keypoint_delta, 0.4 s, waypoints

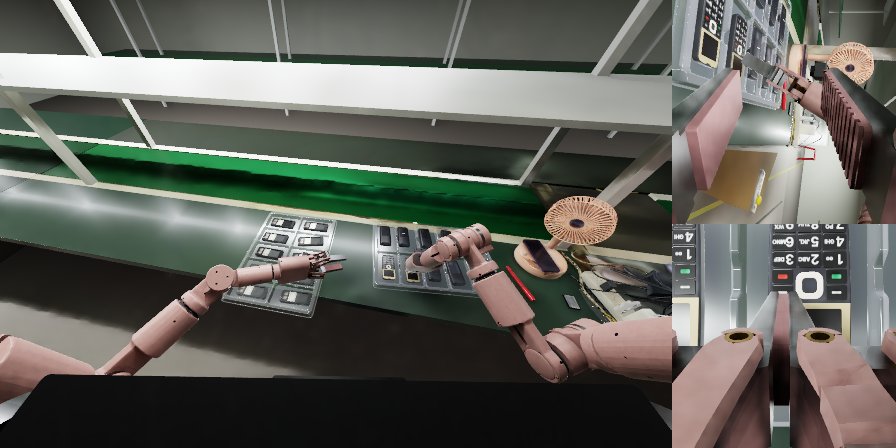R 265 712 463, 5 91 42, 99 0 -11, 0. L 6 592 414, 91 25 34, 24 -97 9, 38. Base. Camera 761, -1 71 70, 100 1 0

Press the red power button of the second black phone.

R503504527499500498499500498 L500500500502495500499504500 B500500500
